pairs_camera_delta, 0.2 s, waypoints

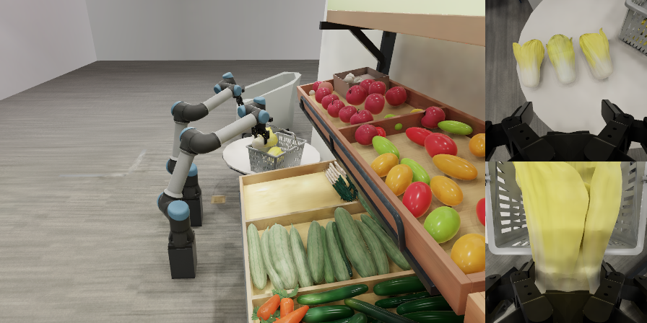R 122 -137 2135, 5 87 50, 74 30 -60, 70. L 4 -440 2578, 42 77 48, -3 54 -84, 85. Camera 1091, 0 -90 -44

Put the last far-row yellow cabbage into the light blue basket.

R: position x=+10 y=-1 z=+16 rotation rx=+0.1 ry=-0.2 rz=+0.3 grip=-40 | L: position x=+0 y=+0 z=+1 rotation rx=+0.3 ry=+0.1 rz=+0.2 grip=+1
